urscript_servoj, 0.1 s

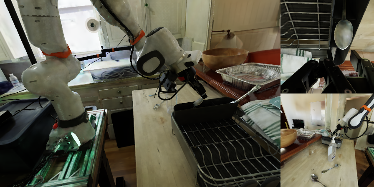R joints -14 7 11 -146 9 189 -11, 594 -42 210, 58 -3 -81, 3 100 -1, 35. Camera 288 -562 514, 5 90 -44, 99 -11 -10
servoj([-0.2374, 0.1175, 0.1922, -2.5479, 0.1491, 3.3003, -0.1860])
rq_move(150)

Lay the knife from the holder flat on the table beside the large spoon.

servoj([0.0337, 0.1252, -0.0906, -2.4374, 0.0737, 3.1748, -0.0643])
rq_move(148)
